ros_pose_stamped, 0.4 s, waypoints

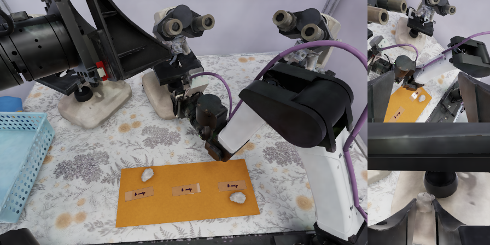R 439 2 85, 91 42 2, 42 -90 -9, 23. L 217 42 398, 59 -80 -10, -67 -56 49, 87. Camera -47 -2 571, 61 -2 -79, -5 -100 -1
right_pose: {position: {x: 0.4395, y: 0.0017, z: 0.0849}, orientation: {x: -0.691, y: -0.117, z: -0.689, w: 0.185}}
right_gripper: {position: 0.0228}
left_pose: {position: {x: 0.2168, y: 0.0416, z: 0.3977}, orientation: {x: 0.725, y: -0.156, z: 0.503, w: 0.444}}
left_gripper: {position: 0.0872}

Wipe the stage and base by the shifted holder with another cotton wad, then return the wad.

right_pose: {position: {x: 0.4398, y: -0.0121, z: 0.0731}, orientation: {x: -0.709, y: -0.112, z: -0.678, w: 0.158}}
right_gripper: {position: 0.0000}
left_pose: {position: {x: 0.2168, y: 0.0416, z: 0.3980}, orientation: {x: 0.725, y: -0.156, z: 0.503, w: 0.444}}
left_gripper: {position: 0.0874}
